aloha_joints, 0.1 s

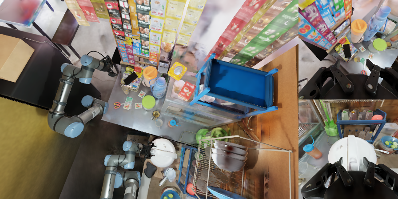R joints -26 -65 -139 -81 42 109, 398 -322 204, 59 -48 -64, -64 -77 0, 72. L joints -45 -54 -110 -84 71 40, 373 449 429, 47 1 -88, 1 -100 -1, 88. Camera 397 -198 1496, 12 25 -96, 90 -43 0
[-0.792, -0.941, -1.920, -1.474, 1.247, 0.692, 1.00, -0.459, -1.142, -2.419, -1.412, 0.732, 1.904, 0.83]

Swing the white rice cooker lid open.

[-0.792, -0.941, -1.920, -1.474, 1.247, 0.692, 1.00, -0.478, -1.165, -2.455, -1.326, 0.726, 1.866, 0.36]
